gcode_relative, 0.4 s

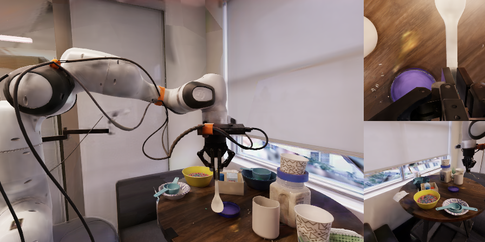R 535 -67 178, -5 -10 -99, -83 55 -2, 10. Camera 172 -554 407, 43 90 -7, 90 -44 -2

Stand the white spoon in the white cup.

G91 G1 X43.0 Y-22.4 Z32.3 A9.4 B-5.4 C0.2 S0.4
